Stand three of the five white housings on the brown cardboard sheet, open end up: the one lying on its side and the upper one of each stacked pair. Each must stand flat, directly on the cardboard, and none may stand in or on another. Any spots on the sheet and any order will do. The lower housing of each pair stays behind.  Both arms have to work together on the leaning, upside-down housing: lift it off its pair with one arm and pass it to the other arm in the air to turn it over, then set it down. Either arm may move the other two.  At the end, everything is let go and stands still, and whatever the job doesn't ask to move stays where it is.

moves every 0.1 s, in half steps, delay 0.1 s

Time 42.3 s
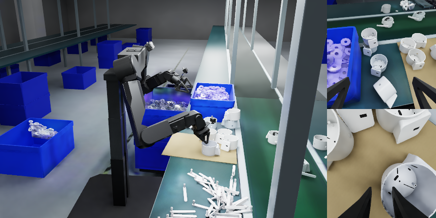C520 R561694639537592514540498408032e481661584 L546645729581551471466500406099e460655793

R492436539526502502509e513488493
R490458561537506507505e511498507
R487472580543502510500
R484484590549504513500
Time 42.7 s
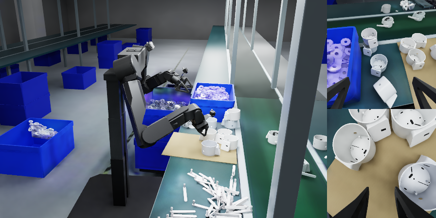C520 R558685647532589532537520409040e482661585 L546645729581551471466500406099e460655793

R483488600554506515500
R475500597552506519500e483532550
R480504588550508521500e480528548
R484504584548508520500
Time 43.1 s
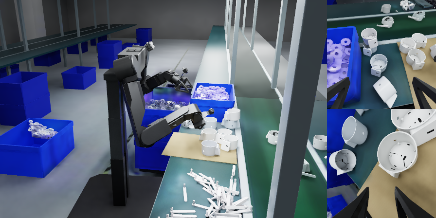C520 R555681666525573563530556423040e480667594 L546645729581551471466500406099e460655793

R481504594552508521500
R477506595552508521500
R480506588550508521500
R482504584550508521500
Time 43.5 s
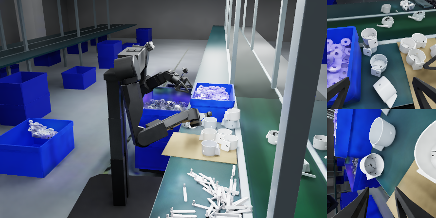C520 R551680684521549585518583448040e474673607 L546645729581551471466500406099e460655793

R482506584548508522500
R484508570540506520500
R485508558532504517500
R495508529517504510500
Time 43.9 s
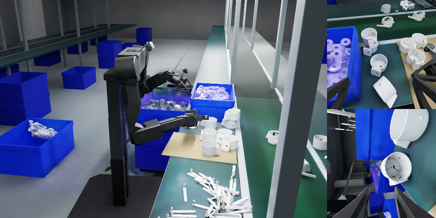C520 R548679699519523595506597476040e468678620 L546645729581551471466500406099e460655793

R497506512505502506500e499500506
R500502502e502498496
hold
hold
